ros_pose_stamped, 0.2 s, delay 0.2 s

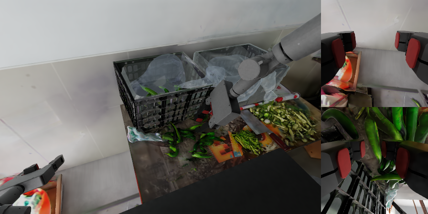R 555 -403 27, 26 21 -94, -90 39 -17, 53. L 704 437 -128, 74 4 -68, 4 -100 -2, 106. Base. Head -20 46. Camera 133 -20 706, 66 -24 -71, -34 -94 0
right_pose: {position: {x: 0.5553, y: -0.4033, z: 0.0269}, orientation: {x: -0.551, y: 0.817, z: 0.012, w: 0.170}}
right_gripper: {position: 0.0533}
left_pose: {position: {x: 0.7043, y: 0.4374, z: -0.1283}, orientation: {x: -0.915, y: -0.013, z: -0.403, w: 0.017}}
left_gripper: {position: 0.1060}
base: {forward: 0.0000, left: 0.0000, turn_left: 0.000}
head: {pan: -0.351, tilt: 0.797}

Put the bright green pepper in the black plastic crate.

right_pose: {position: {x: 0.5502, y: -0.4025, z: 0.0257}, orientation: {x: -0.549, y: 0.821, z: 0.018, w: 0.158}}
right_gripper: {position: 0.0468}
left_pose: {position: {x: 0.7044, y: 0.4376, z: -0.1284}, orientation: {x: -0.915, y: -0.012, z: -0.403, w: 0.017}}
